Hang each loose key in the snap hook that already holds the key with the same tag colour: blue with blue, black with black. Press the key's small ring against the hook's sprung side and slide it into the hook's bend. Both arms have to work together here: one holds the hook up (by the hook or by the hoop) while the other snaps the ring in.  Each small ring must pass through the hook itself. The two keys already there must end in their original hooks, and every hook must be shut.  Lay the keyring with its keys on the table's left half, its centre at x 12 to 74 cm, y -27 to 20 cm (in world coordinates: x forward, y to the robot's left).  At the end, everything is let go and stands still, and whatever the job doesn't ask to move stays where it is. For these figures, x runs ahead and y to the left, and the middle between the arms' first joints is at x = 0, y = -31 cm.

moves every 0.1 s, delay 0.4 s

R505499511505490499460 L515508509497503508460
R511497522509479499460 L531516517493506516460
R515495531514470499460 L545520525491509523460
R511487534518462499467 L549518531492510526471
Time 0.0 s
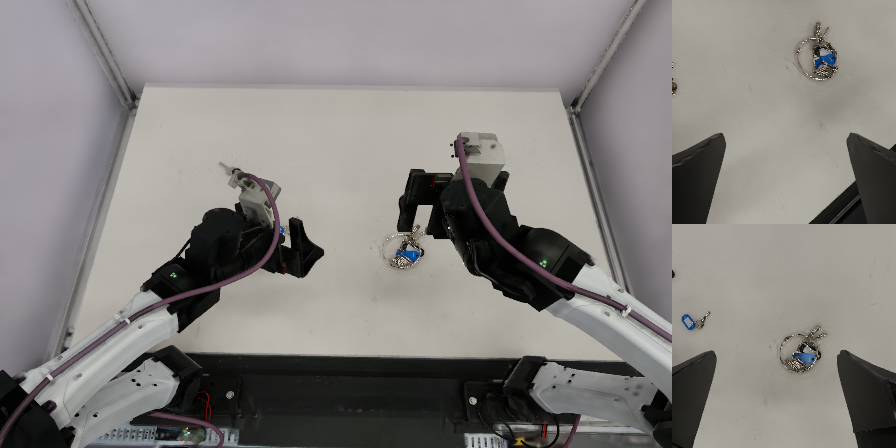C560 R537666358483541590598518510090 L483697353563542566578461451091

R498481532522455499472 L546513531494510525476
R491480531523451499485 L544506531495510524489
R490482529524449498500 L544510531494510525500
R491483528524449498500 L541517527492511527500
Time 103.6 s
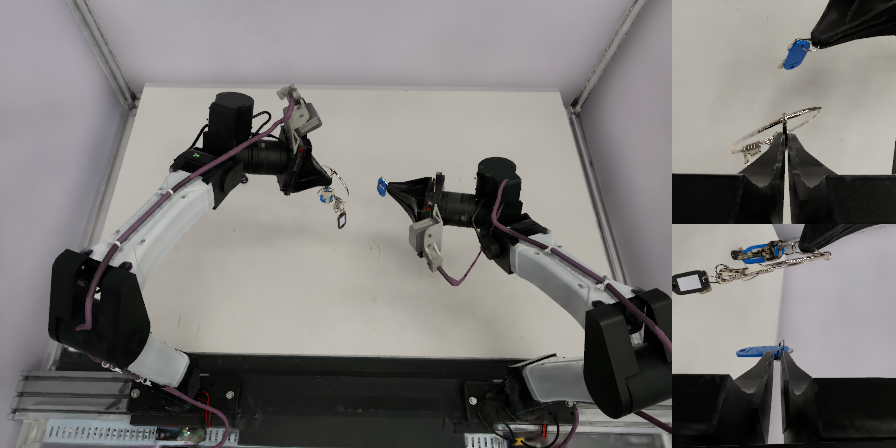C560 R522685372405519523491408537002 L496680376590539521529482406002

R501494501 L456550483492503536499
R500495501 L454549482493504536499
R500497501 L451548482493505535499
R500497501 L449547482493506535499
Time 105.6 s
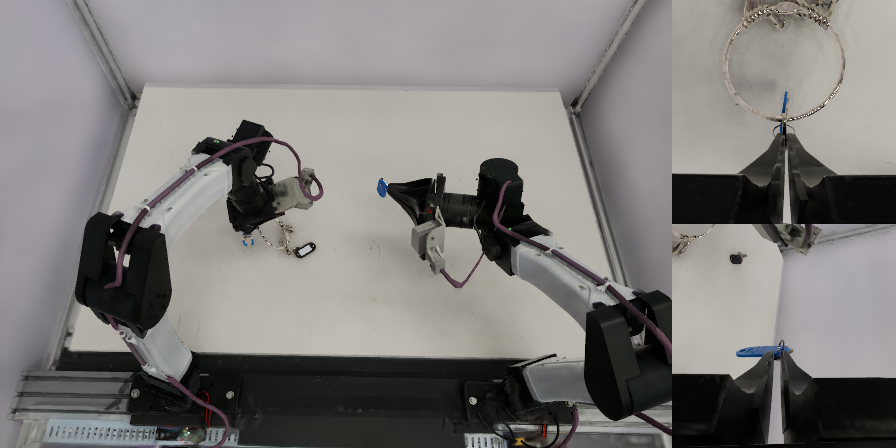C560 R522684371404518522491407535002 L455717371517598509524504403002

L470520501492500510499
L472519497491500509499
L473518494490500509499
L474515496491500509499
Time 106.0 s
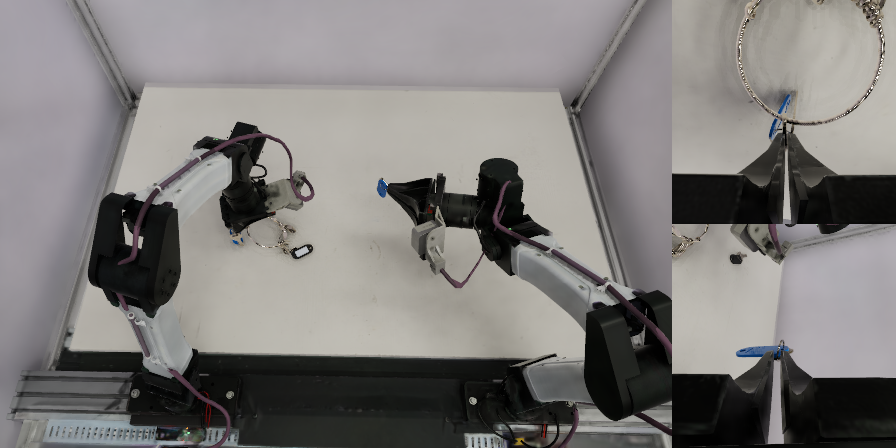C560 R522684371404518522491407535002 L449725376511599506524503403002

L474514496492500509499
L475513493492499508499
L476512492492499507499
L476511491491499507499
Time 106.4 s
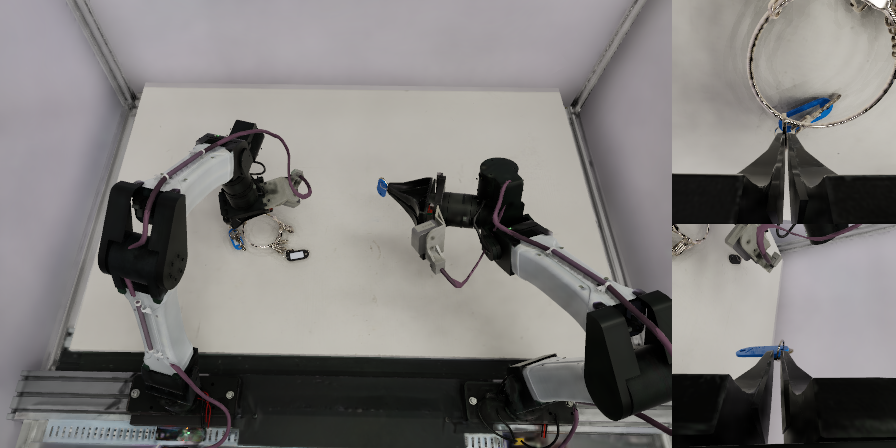C560 R522684372404518522491407535002 L446729381508600505524503403002

L476511491491499507499
L477511490491499507499
L477511489491499507499
L477510487491499507499
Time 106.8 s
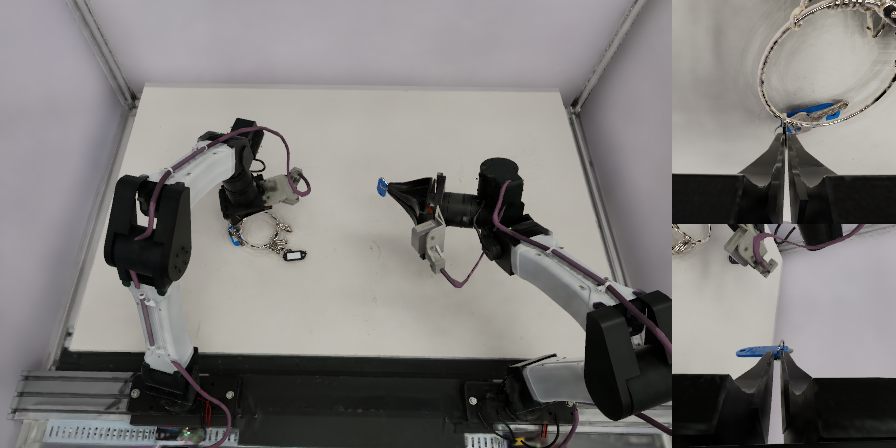C560 R522684372404518522491407535002 L445731384506600505523504403002

L478509486491499507499
L478508484491499506499
L479507484492499506499
L479507483491499506499
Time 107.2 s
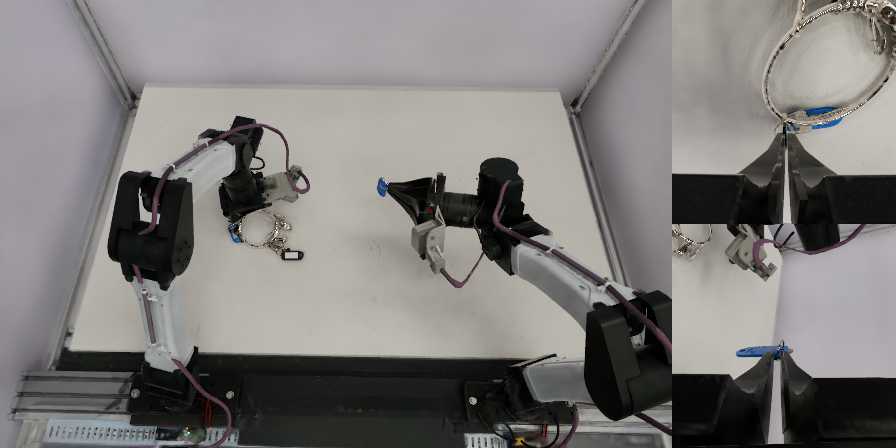C560 R522684372404518522491407535002 L445732386506600505523504403002

L479507483491499506499
L481507482491499506499
L486506483492500505499
L493503486494500503499
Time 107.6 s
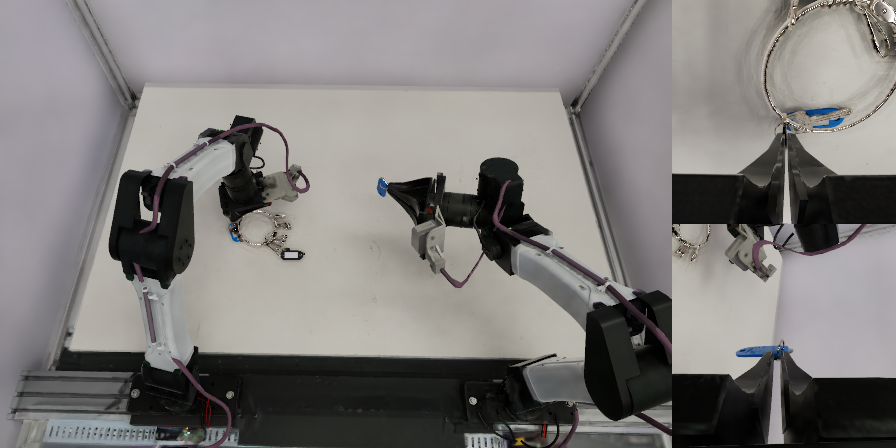C560 R522684372404518522491407535002 L444733387505600505523504403002

L497502489496501502499
L499502492497500501499
L500502494
L501503495
